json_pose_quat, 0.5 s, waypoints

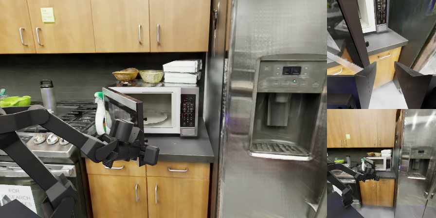R 337 -48 132, 92 3 -39, 3 -100 0, 33. Camera -218 -482 501, 81 51 -28, 53 -85 -1
{"arm": {"position": [0.337, -0.048, 0.132], "rotation": [0.011, -0.835, -0.013, -0.550], "gripper": 0.033}}

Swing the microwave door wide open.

{"arm": {"position": [0.309, -0.075, 0.154], "rotation": [-0.023, -0.835, 0.039, -0.549], "gripper": 0.086}}
